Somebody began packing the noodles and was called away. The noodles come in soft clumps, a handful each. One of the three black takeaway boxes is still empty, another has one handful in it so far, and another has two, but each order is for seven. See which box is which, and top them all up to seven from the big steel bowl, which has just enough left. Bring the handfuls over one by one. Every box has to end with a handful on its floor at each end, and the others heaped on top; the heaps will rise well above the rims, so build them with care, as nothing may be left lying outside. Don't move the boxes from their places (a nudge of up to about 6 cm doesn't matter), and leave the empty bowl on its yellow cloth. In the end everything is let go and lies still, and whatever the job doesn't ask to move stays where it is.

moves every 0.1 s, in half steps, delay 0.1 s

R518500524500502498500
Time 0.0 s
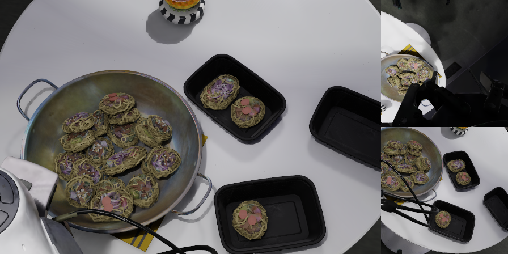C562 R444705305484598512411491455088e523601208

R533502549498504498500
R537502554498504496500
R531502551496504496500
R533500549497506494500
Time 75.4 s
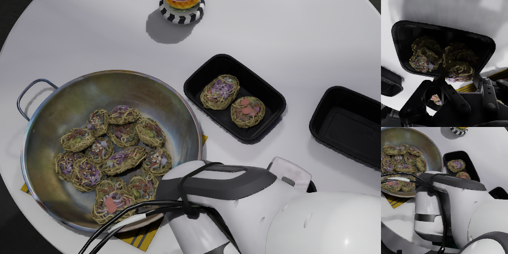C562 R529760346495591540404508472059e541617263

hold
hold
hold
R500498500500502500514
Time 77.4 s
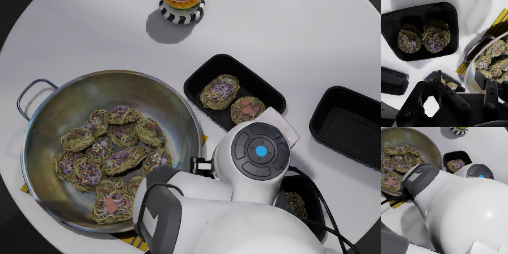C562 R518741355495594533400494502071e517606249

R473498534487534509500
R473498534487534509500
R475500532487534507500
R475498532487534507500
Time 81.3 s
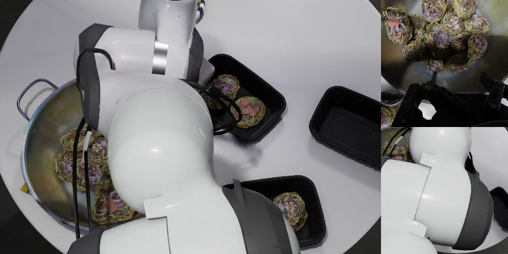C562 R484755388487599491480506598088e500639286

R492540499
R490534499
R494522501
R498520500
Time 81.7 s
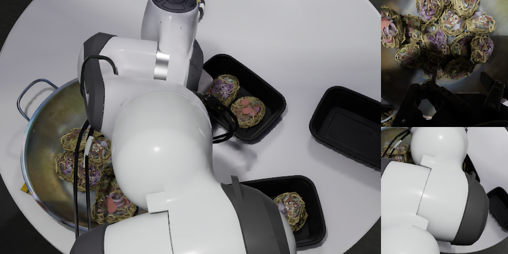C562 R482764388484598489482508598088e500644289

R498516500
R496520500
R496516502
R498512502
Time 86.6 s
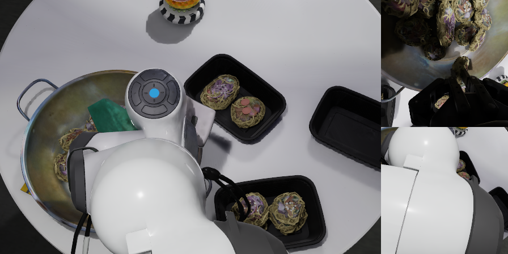C562 R488753384497593537458465584021e498623272

R495520506506498501490
R497512506
R498516504
R497520506
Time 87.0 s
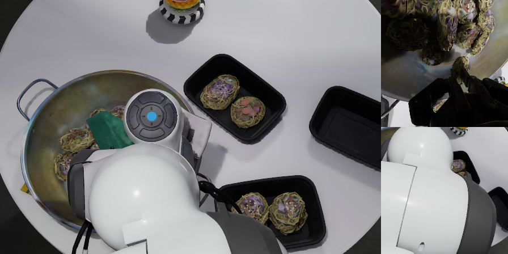C562 R487758385497591541457462582021e497627275

R497516506
R498510504
R500510504
R500514504
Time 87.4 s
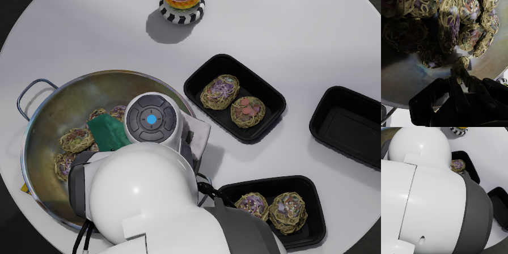C562 R486761385497591541457462582021e497629277

R497516506
R498508504
hold
hold
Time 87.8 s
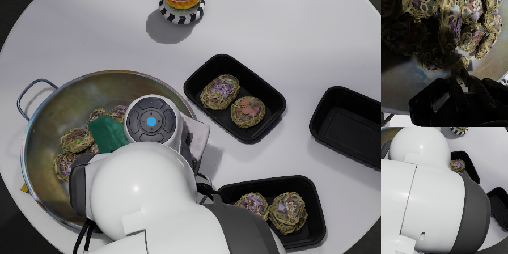C562 R486763386497591541457461581021e497631278

hold
hold
R500500500500500500540
R500500500500500500540
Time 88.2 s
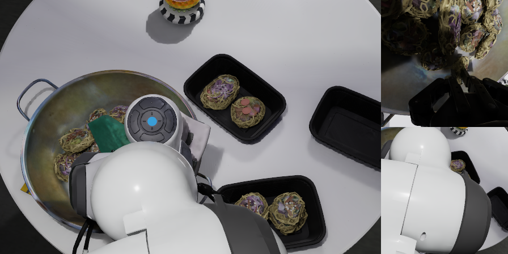C562 R486763386497591541457461581021e497631278

R500500500500500500540
R500500500500500500540
R501484492500500500540
R502468484500500500531
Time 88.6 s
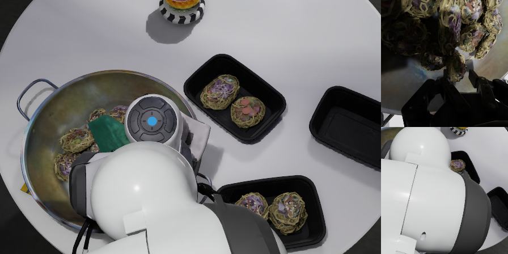C562 R486763386497591541457461581054e497630278

R498446478494498499521
R494436475486498497512
R487438489474496496500
R484448498469494493500
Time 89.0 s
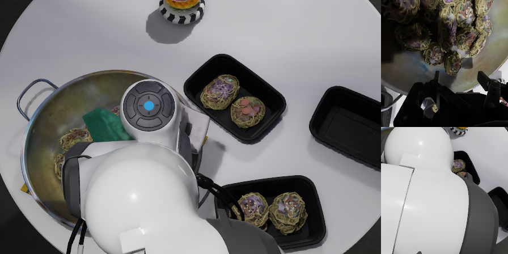C562 R485753382497593535455467583080e497624272

R485458513466492495500
R486462517466492495500
R478458520466492495500
R471450525466492495500
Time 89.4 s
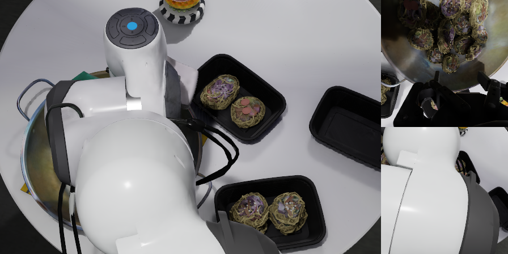C562 R481743384498599512449489585080e497624272

R482468518480496496500
R499492510492500497500
R508510497
R504504496
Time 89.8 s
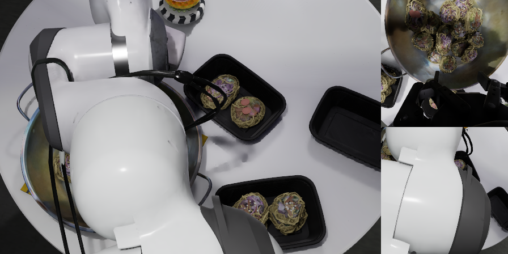C562 R478738387499600499447500585080e496629277

hold
R504498500
hold
hold
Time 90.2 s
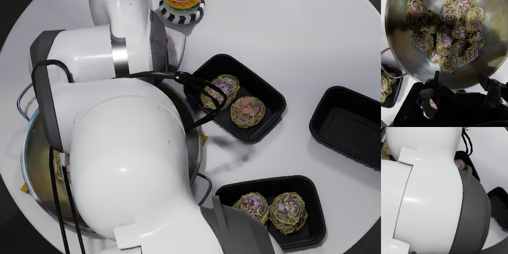C562 R478738387500600499447500585080e496629277

hold
R506530503497506490508
R510558505492510481508
R507574509489512471506
R505564511489514469500
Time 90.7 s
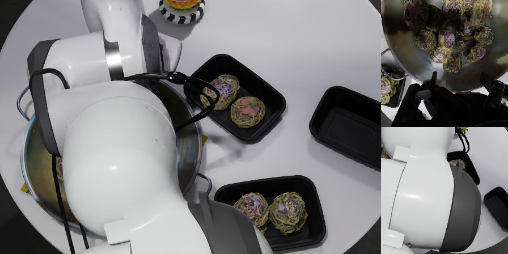C562 R479746386509599496451508587088e493634280

R509546507491512471500
R512544505492510477500
R514546503496508484500
R512542501495506487500
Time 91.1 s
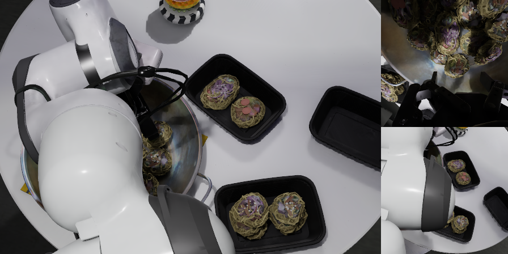C562 R481756387526596489461521590088e487647285

R510536497499504494500
R510530497
R506520499
R504518498
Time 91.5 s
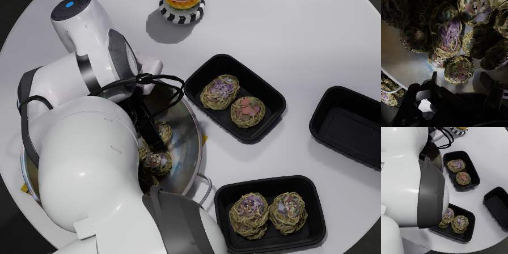C562 R484765387531594487465524590088e485653288

R502518498
R504520498
R502516500
R502510500
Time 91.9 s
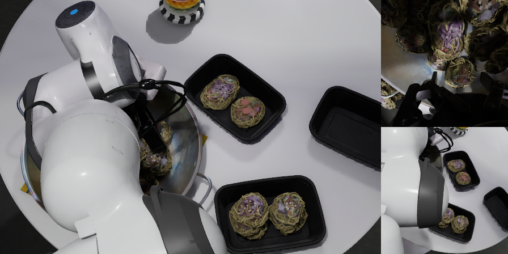C562 R485768386531594487465524590088e485654288

R502512498
R502516498
R502518498
R500510500
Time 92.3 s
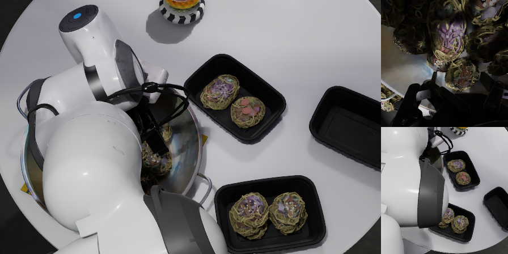C562 R486770386531594487465524591088e485655288

R498504500
hold
hold
hold
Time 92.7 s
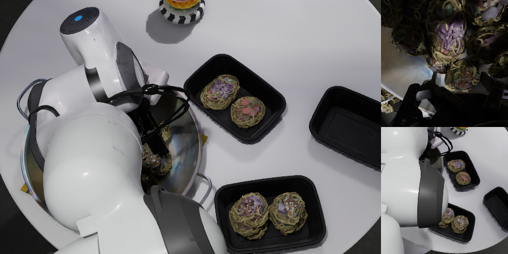C562 R486771386531594487465524591088e485655288

hold
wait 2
R500500500500500500460
R500500500500500500460
R500500500498500500460
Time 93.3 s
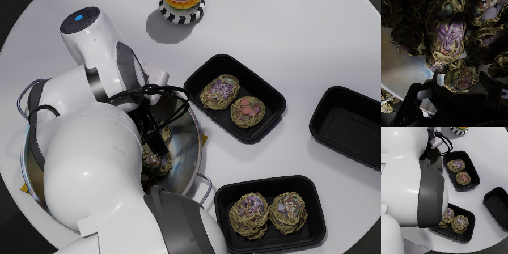C562 R486771386530594487465524591080e485655289

R500502498498500500460
R502502500500500500460
R504508498500500498460
R504506498500500498460
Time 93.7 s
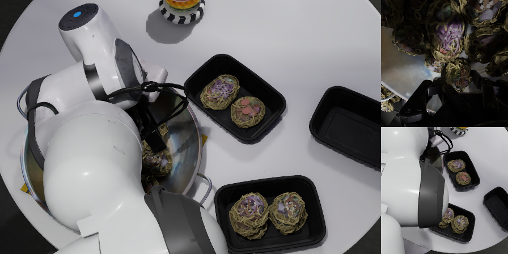C562 R485770386530594486465524590058e485655289

R502504498500500498460
R500494500500500500460
R500484500500500500460
R498470500500500498460
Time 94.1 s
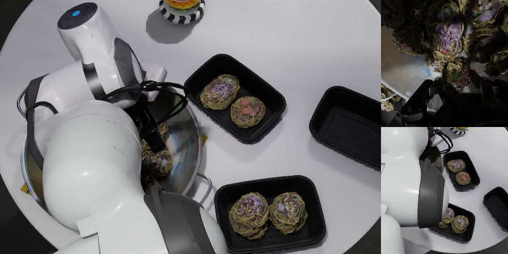C562 R484769386530594487465524590052e485655288

R500464500500500498460
R498442504502496502460
R498424502501494508465
R527412491504490518472
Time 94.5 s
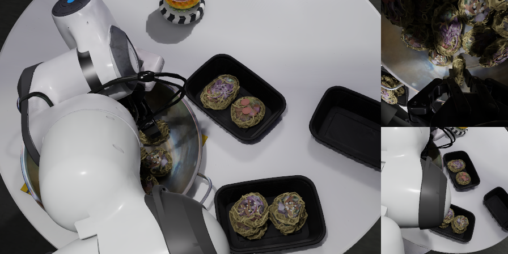C562 R484760387529595487463523590025e487649286

R548414480505486529477
R569420472507486529479
R567422472508486525480
R532458485505492513480
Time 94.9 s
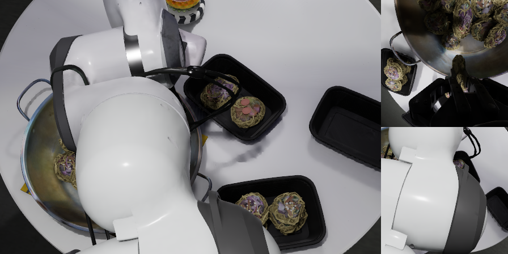C562 R494741384512599493451513587020e496631279

R505492494502498504480
R490512503
R496506504
R504492502
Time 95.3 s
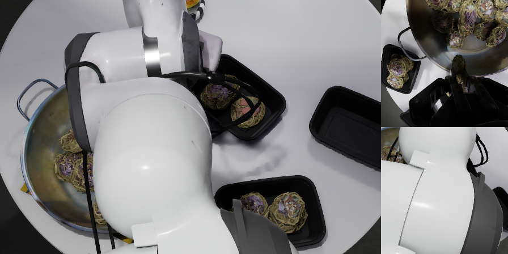C562 R496739382509599494449510585020e499627276

R502494500
hold
hold
hold
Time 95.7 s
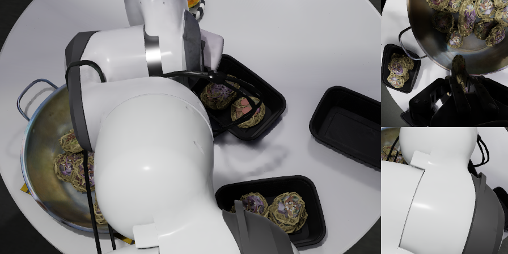C562 R497738382509599494449510585020e500626275

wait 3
R529500507504498502490
R559500512505494507490
R564502508503494508490
R556500505503492510490
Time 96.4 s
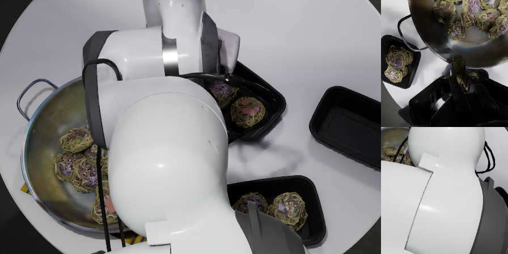C562 R505738384507600497447507585020e502626276

R549500511507490511490
R565502510509490513490
R546500504505492509490
R536500505505492511490
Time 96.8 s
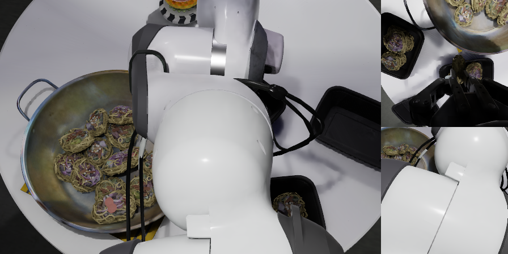C562 R518739386501600501442500581020e509624276

R539500510509488513490
R573502513511486515490
R552500505507492509490
R529498509507492511490
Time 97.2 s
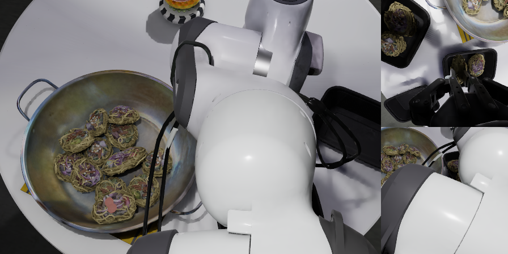C562 R528739387494600506436492577020e515624276

R535500511511488513490
R575500511514486517490
R552502507509490511490
R529500511509490509490
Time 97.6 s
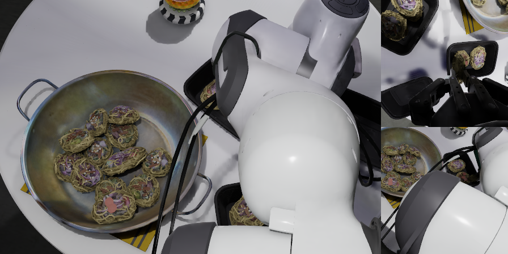C562 R541739389485598512431480570020e523624276

R535500517511488511490
R575500515515486515490
R581500512515486515490
R559498518515486515490
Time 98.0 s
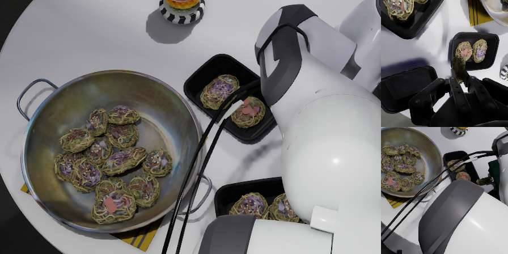C562 R552739391476595519427470562020e530627277

R543500516513488511490
R555500513513488511490
R561500514515488511490
R543498514511492511490
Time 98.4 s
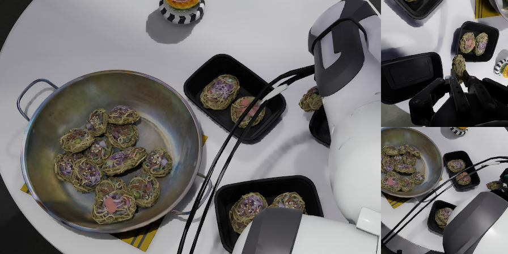C562 R564739393467591525425459552020e539631278

R541512512509492509490
R541518516509490507490
R545534516511492509490
R539544512511492509490
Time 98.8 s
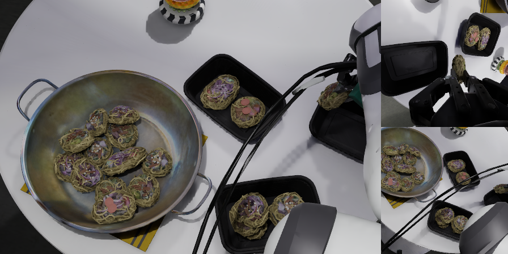C562 R572742395462588529424453545020e545636280

R513546513509494507490
R501546514508496505490
R499542512506496503490
R499540506506498503490
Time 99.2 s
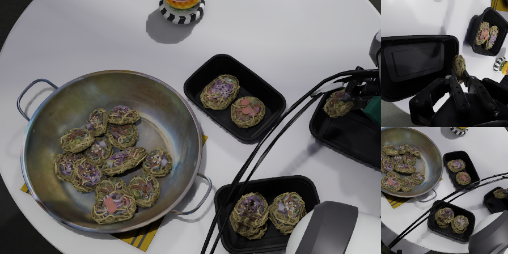C562 R578753397457584532425447539020e552645283

R497534506
R495530508
R497518506
R499514506
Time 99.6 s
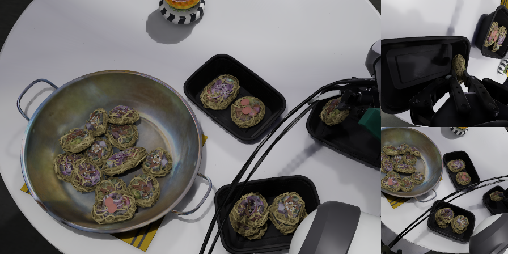C562 R577761397456584533425446538020e553649285

R498512504
R498516504
R497512506
R499508506
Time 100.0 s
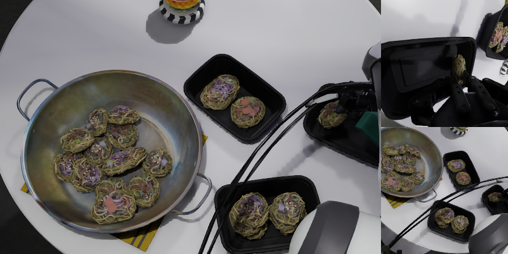C562 R577764397456584533425446538020e554651285

R499508506
R500512504
R498512504
R498510502
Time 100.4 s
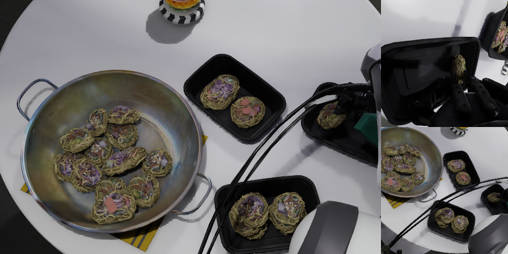C562 R577766398456584533425446537020e554653286

R500508502
R500506502
R500506502
R500506502
R500506502
R500506502
R500506500
R500506500500500500540
R500506500500500500540
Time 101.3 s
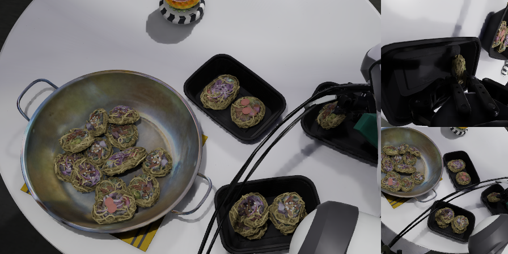C562 R577766398456583533425446537020e554653286

R500506500500500500540
R500498502500500500540
R500492502500500500540
R498496500500500500540
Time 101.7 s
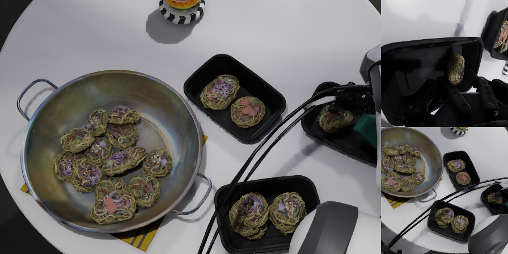C562 R577767398456584533425446537052e554654286

R502482496500500500531
R505464494500500500521
R509438491500500500512
R511428487
